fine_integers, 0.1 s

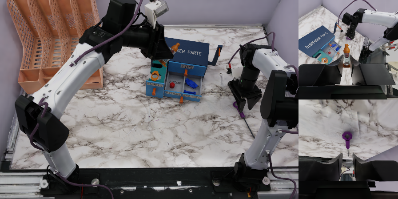R 276 -357 59, -17 -4 -99, 27 -96 -1, 36. L 326 -38 330, 22 -91 -36, -84 -36 41, 21. Camera -178 32 917, 50 -1 -87, -2 -100 1
27593,-35674,5916,30871,4179,-2661,3638,32578,-3771,33025,18525,-8753,8758,2066

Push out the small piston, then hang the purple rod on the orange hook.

27523,-35755,5948,30815,4176,-2777,3674,32604,-3763,33014,18538,-8747,8769,32
